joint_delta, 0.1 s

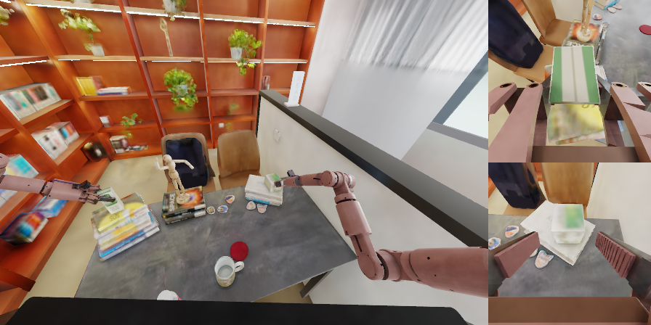R joints -66 94 104 -86 14 66 -19, 680 -213 191, 66 25 -71, 35 -94 0, 80. L joints -94 -42 71 -59 -95 79 80, 534 612 201, 41 -57 -71, -81 -59 1, 36. Torso joints 189. Base. Camera 60 4 789, 80 -1 -61, 1 -100 3

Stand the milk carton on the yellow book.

R500500500500500500500501 L498498501504501499503464 B500500500
